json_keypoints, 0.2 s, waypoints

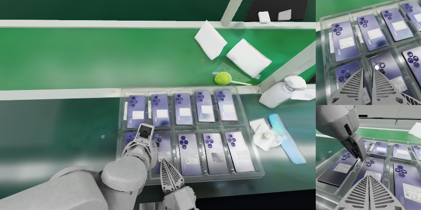R 477 -151 27, 82 25 -52, 29 -96 0, 0. L 558 -90 36, 38 -13 -91, -32 -95 0, 24. Camera 460 -100 611, 41 -6 -91, -6 -100 5
{"right": {"points": [378.5, -181.3, 89.2, 473.6, -141.8, 26.7, 479.4, -161.0, 26.8]}, "left": {"points": [511.7, -74.7, 146.1, 550.7, -110.9, 36.3, 564.8, -69.2, 36.4]}}

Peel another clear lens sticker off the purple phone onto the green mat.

{"right": {"points": [378.0, -182.2, 88.0, 472.8, -143.1, 24.8, 478.6, -162.2, 25.0]}, "left": {"points": [511.2, -74.7, 146.0, 553.3, -104.1, 36.5, 562.8, -76.1, 36.6]}}
